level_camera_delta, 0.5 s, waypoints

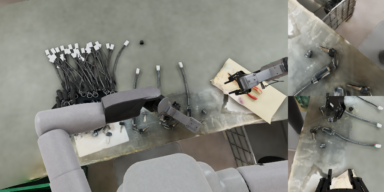R 345 848 291, -55 83 -6, -34 -17 93, 35. L 139 969 207, 40 92 3, -52 25 -81, 36. Camera 997, 0 96 29, 100 0 0

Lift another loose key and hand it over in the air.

R500500500500500500501 L488463499502506503503
